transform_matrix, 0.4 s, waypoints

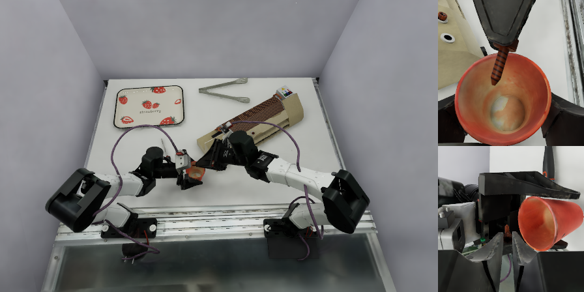R 194 40 178, 32 84 -43, 12 -49 -86, 11. L 190 47 88, 14 -96 -23, -99 -14 1, 66. Camera -189 -6 958, 50 -3 -86, -1 -100 3
right matrix: 0.941 0.120 0.317 0.194 -0.222 -0.488 0.844 0.040 0.257 -0.864 -0.433 0.178; gripper: 0.011
left matrix: 0.047 -0.989 0.137 0.190 -0.224 -0.144 -0.964 0.047 0.973 0.014 -0.229 0.088; gripper: 0.066

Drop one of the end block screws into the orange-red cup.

right matrix: 0.942 0.115 0.315 0.193 -0.214 -0.517 0.829 0.040 0.258 -0.848 -0.462 0.163; gripper: 0.000
left gripper: 0.040
